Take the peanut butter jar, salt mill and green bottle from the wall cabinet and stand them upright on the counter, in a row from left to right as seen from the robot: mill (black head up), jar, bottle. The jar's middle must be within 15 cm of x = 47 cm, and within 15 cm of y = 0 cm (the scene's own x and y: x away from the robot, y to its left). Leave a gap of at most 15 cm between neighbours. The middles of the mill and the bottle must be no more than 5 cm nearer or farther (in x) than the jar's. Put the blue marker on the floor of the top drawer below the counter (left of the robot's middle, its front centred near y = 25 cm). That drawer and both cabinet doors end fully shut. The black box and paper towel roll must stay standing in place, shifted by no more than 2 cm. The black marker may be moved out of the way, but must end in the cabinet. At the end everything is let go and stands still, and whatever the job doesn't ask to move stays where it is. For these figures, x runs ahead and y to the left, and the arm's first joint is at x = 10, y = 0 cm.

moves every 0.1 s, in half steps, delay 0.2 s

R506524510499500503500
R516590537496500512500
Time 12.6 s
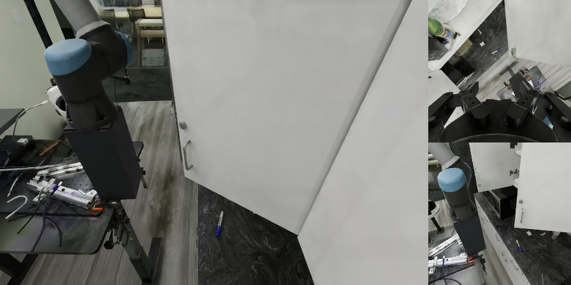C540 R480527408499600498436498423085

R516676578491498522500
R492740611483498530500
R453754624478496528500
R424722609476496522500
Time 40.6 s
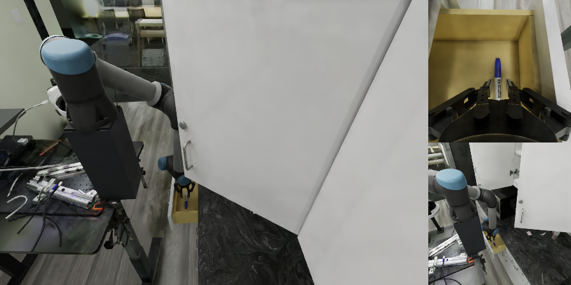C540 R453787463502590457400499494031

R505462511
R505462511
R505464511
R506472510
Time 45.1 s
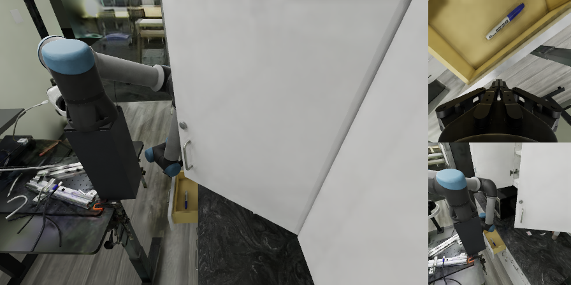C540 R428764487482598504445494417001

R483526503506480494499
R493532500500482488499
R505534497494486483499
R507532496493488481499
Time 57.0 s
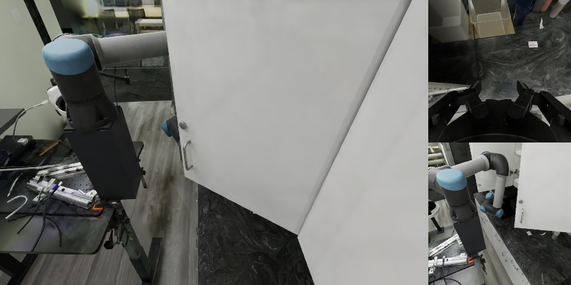C540 R503696478547588494489499401074

R609292444502508470500
R597312448502508473500
R581310437501510471500
R568290420499512468500
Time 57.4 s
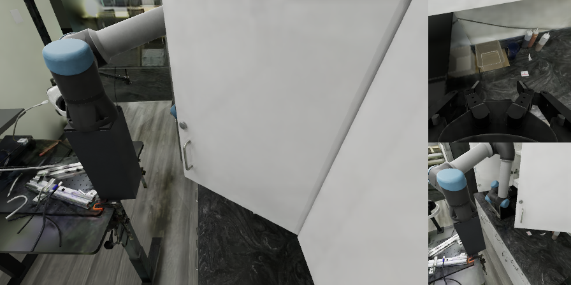C540 R525660471562578493484504401074

R559312425499510472500
R542318420497510473500
R526312410496512472500
R522248377494518461500
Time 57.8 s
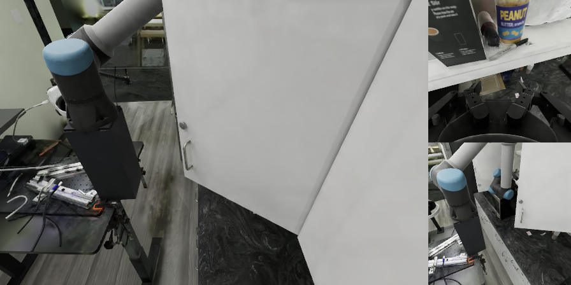C540 R536627458574566489479507402074

R500274384494516464500
R483300395492514469500
R473332408492514472500
R470366427493512478500
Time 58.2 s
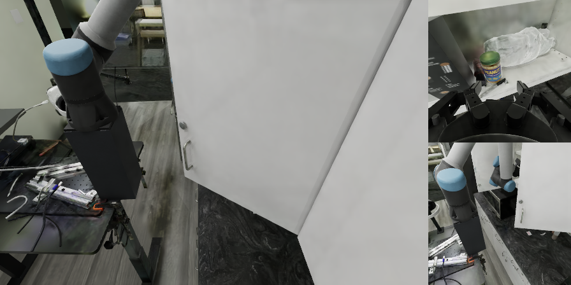C540 R538588439585550480472509404074

R472404444495510482500
R481442467496506490500
R490474485
R498492497
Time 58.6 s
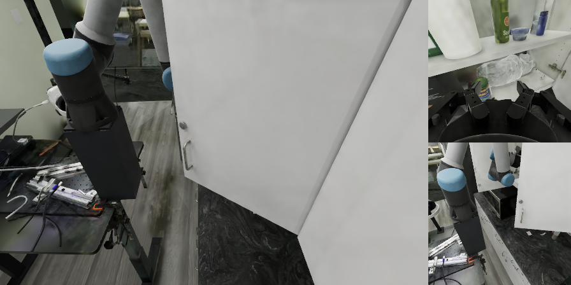C540 R534567428588538473467510406074

R499500498
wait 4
R542468488498494497500
R628384452489486490500
R693288412478478483500
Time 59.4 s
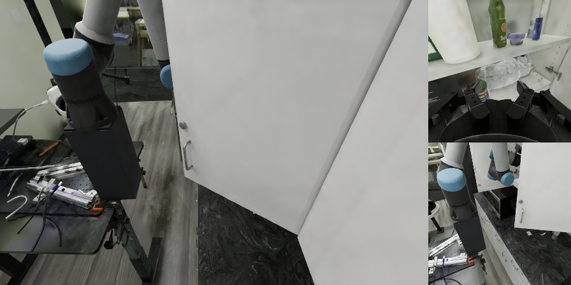C540 R533563426589536472466509406074

R640328429482484486500
R583366443484488489500
R527448479494496494500
R523454481495498496500
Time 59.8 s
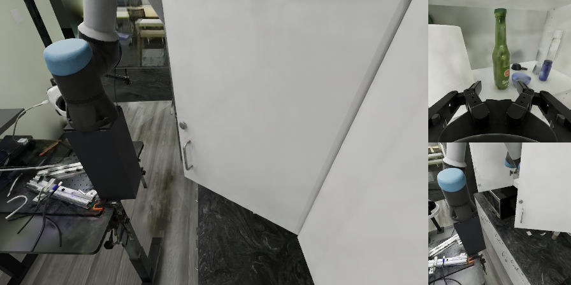C540 R558536414594527478477502403074

hold
hold
hold
hold
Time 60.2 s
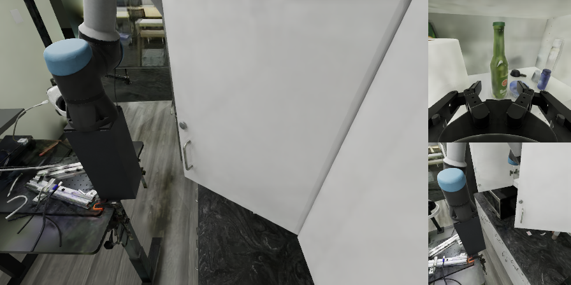C540 R561531412594525478478500403074

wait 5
R512502500
R523504495
R532508494
R532510491
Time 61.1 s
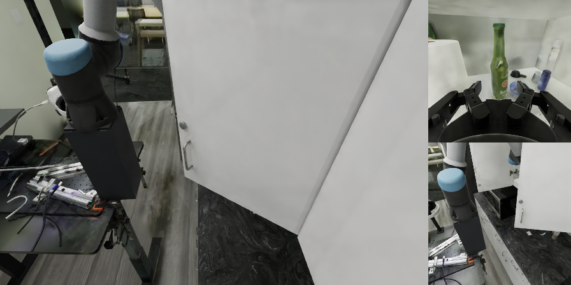C540 R562530411595524478478500402074

R532512491
R532514491500502500500
R532516491
R526514493
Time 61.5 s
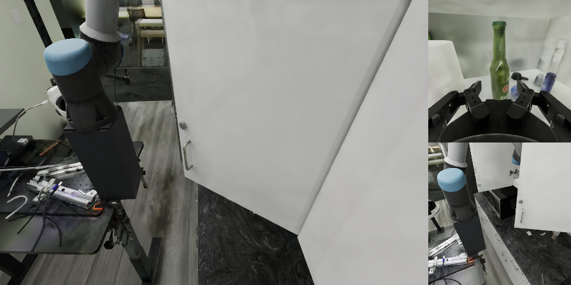C540 R568530410595524478478500402074

R526512493
R528514492
R534518490
R533518489
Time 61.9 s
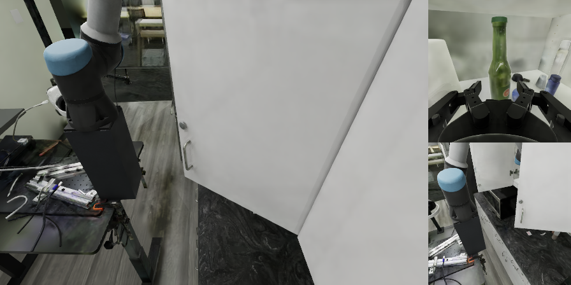C540 R573531409595523478477500403074

R533518489
R531516490
R528516492
R524516492
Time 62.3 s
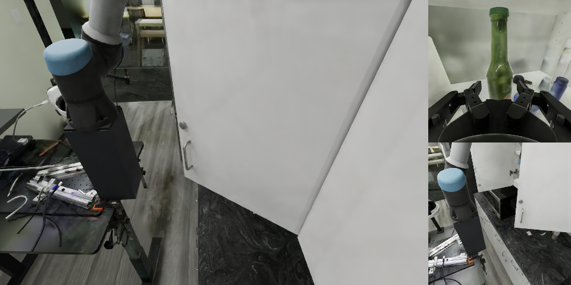C540 R578533408595523478477500403074

R521516492
R516514492
R513512494
R507512496499502503460
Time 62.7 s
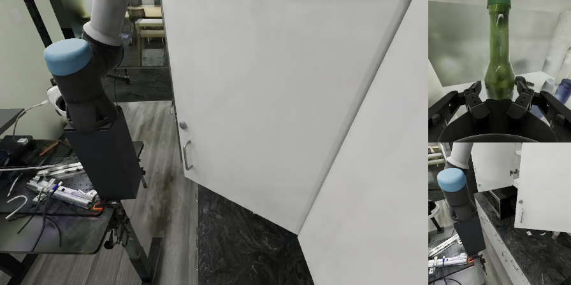C540 R582534407595523478477500403074

R503512498499502503460
R501510497499502503460
R501508497501500502460
R501510497501500502460
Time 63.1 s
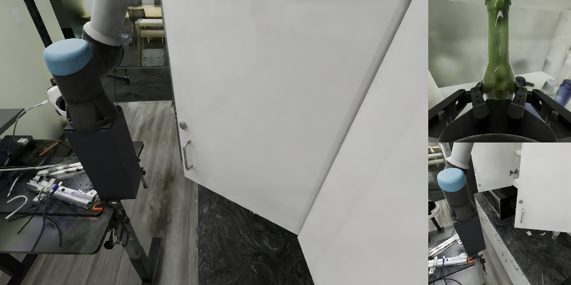C540 R583534407594524477476500403056

R501510497501500502460
R500508500
R500508500
R499510498
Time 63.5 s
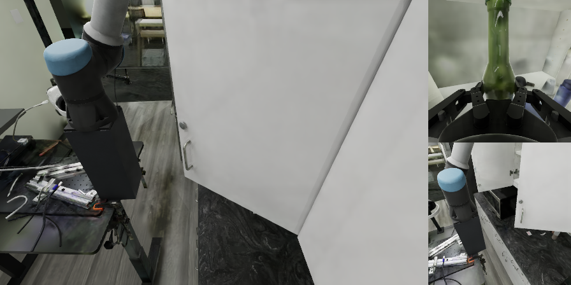C540 R584534407594524477477500403056

R499510498
R499496498
R500484500
R499474498
R499474498
R497470499
R496468500
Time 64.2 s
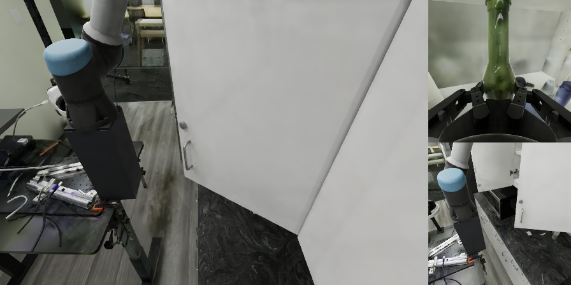C540 R584532407594525477477500403056

R496466500
R496470500
R496480500
R497484499
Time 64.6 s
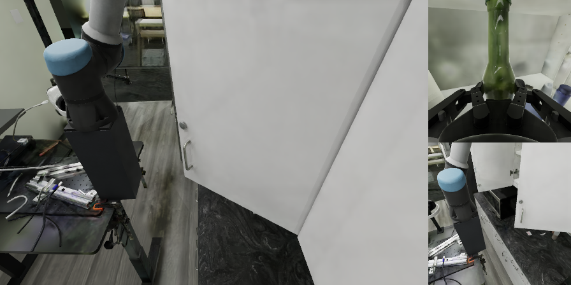C540 R583529407594526477477500403056

R497488499
R498488501
R498488501
R498490501
R499492498
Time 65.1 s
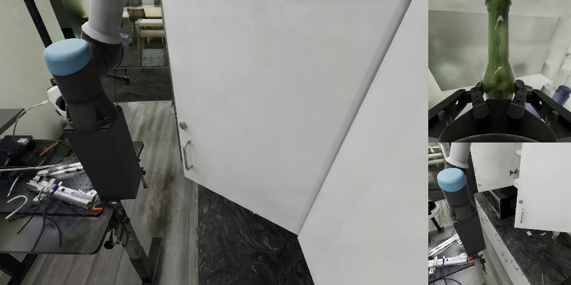C540 R583528407594525477477500403056

R499494498
R500496500
hold
hold
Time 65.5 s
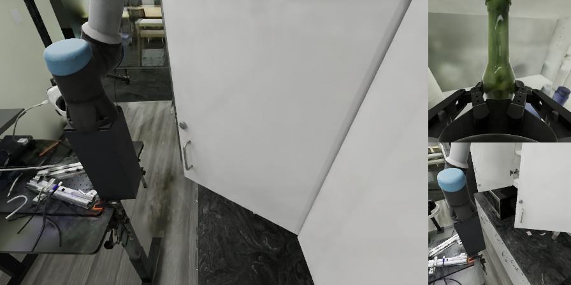C540 R583527407594525477476500403056

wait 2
R484498505
R440496517
R381496532
R335498542
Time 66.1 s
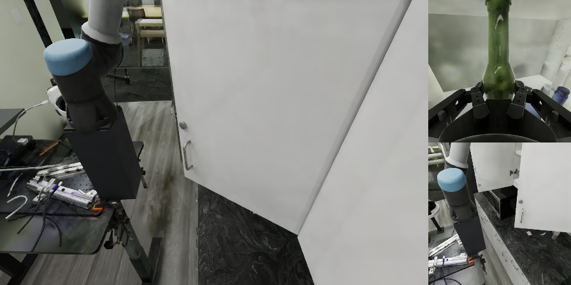C540 R581527407594525477476500403056

R320502545
R335506538
R384508526
R444506512
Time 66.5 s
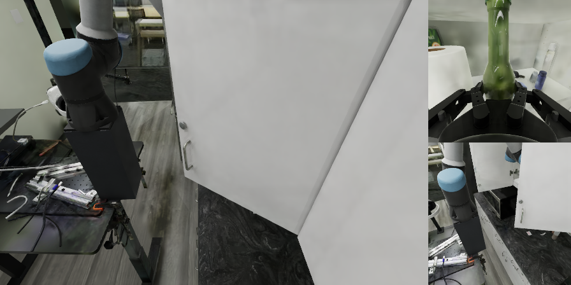C540 R553526414594524477476500403056

R485504502
hold
hold
R498504501
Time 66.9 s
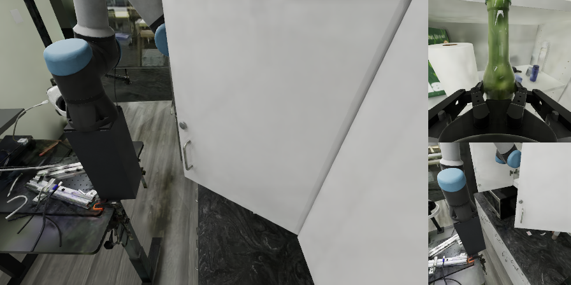C540 R543527416594524477476500403056

R498504501
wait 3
R501508502
R509528506
R517558513500502500490
R522592519
R521620527500504500490
R516644533499504503490
R505662537499506503490
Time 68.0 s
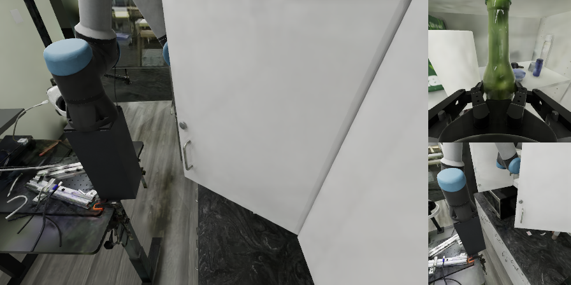C540 R545538419594524476475500403056

R488674538501506502490
R470678538
R454674536500504500490
R441662530498504501490
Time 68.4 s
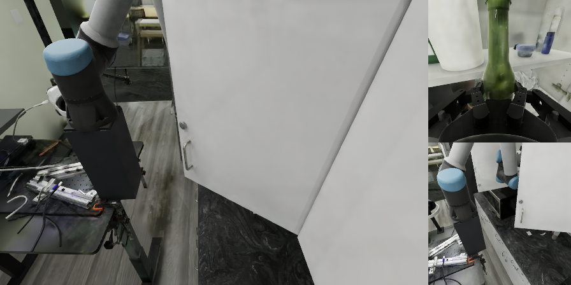C540 R545566425593525473472500404056

R435646524500506500490
R435622517
R446592512
R464558506
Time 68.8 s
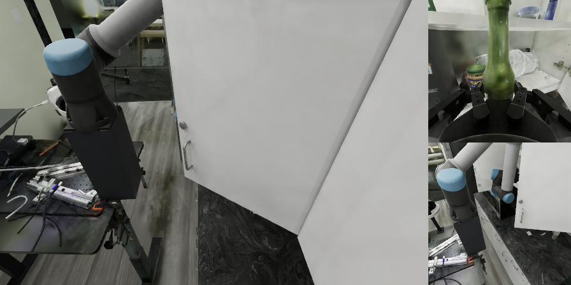C540 R534593430592524471470500405056

R485528502
R496510500
R500504500
R500504500
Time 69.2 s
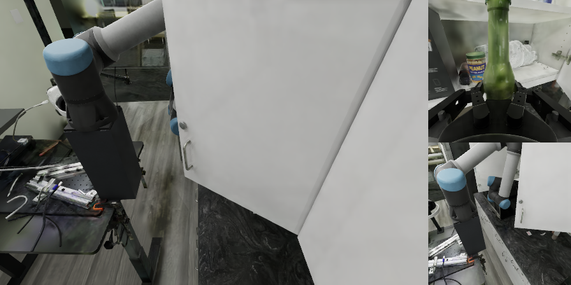C540 R528603431592524470469501405056

R500504500
R500504500
hold
R504510500
R513526499498502501490
R528552496
R542582492
R552610489
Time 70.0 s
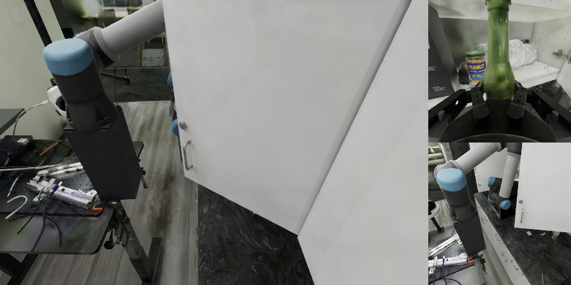C540 R530606431592524470469500405056

R557636485
R555656482
R551676475500502500490
R540690470
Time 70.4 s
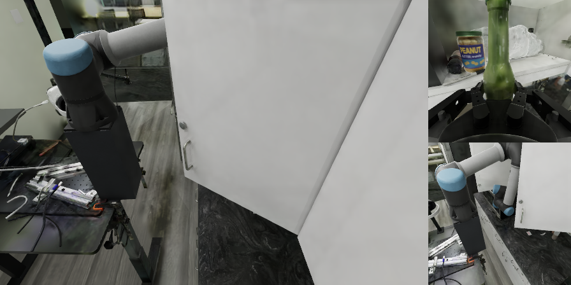C540 R538622430592524469468500405056

R528700466
R511704465499502503490
R494704464
R478698464
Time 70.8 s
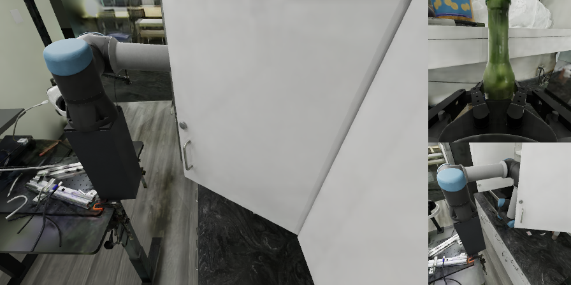C540 R546659424592524468467500406056

R463690464
R450676465500502500490
R439662467
R434642473
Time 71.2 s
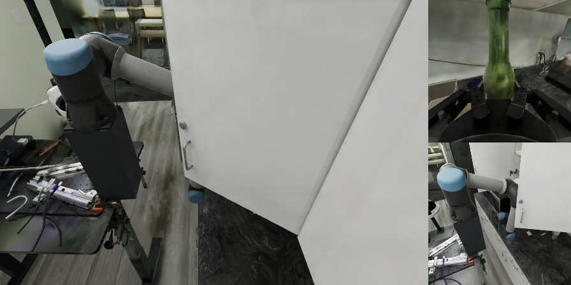C540 R542694418591524467466500406056

R432622479
R436600484
R443578488
R457558492
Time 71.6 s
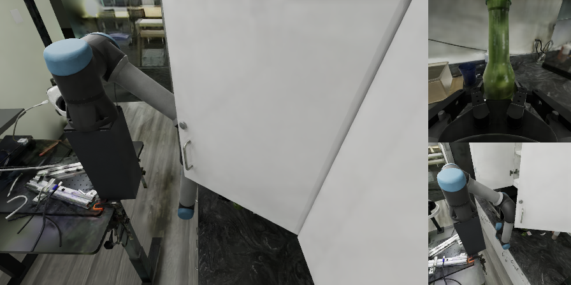C540 R530718413591524467465500406056

R473534495
R488516496
R497504499
hold
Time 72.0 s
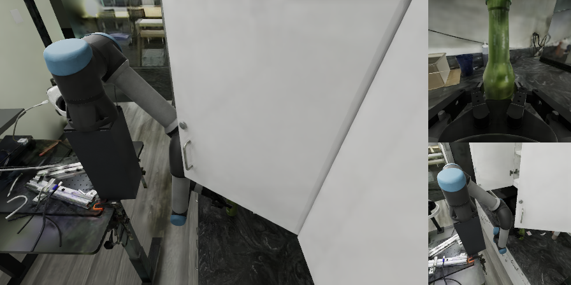C540 R523728412591524467465500406056

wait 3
R500512500
R500524500
R499530498
R497524499
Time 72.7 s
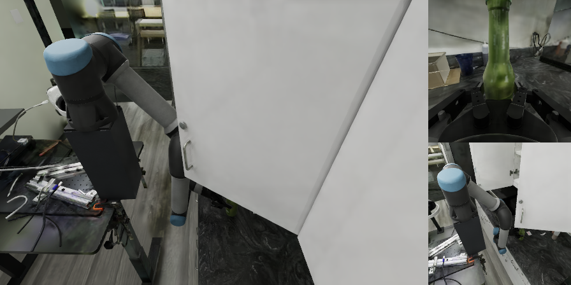C540 R523728412591524467466500406056

R498516501
R500512500
R500510500
R500508500
